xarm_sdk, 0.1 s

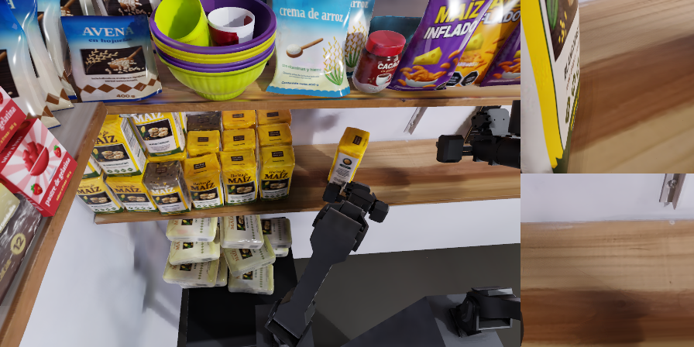R 352 -223 288, 78 2 -63, 1 -100 -1, 86. L 382 -45 54, 83 -47 -30, -50 -87 0, 86. Camera -115 294 794, 62 -3 -79, -5 -100 0
right.set_servo_cartesian([351.7, -223.1, 288.0, -179.0, -51.3, -0.1])
right.set_gripper_position(849)
left.set_servo_cartesian([382.4, -44.9, 53.6, -179.1, -72.4, -30.5])
left.set_gripper_position(849)

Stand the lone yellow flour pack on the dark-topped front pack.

right.set_servo_cartesian([351.6, -223.1, 287.9, -179.1, -51.3, 0.1])
right.set_gripper_position(850)
left.set_servo_cartesian([377.8, -34.9, 57.6, -178.9, -72.6, -30.5])
left.set_gripper_position(850)
